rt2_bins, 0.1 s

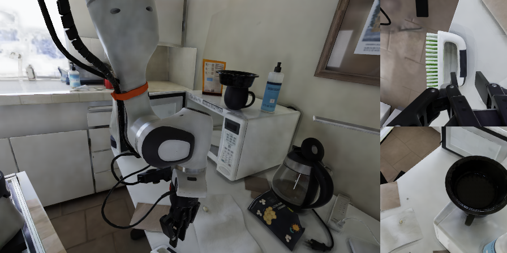R 328 -290 74, -20 -9 -98, 98 4 -21, 29. Camera 66 -518 540, 71 60 -38, 67 -74 9

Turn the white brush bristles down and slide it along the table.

0 128 128 128 128 128 128 167
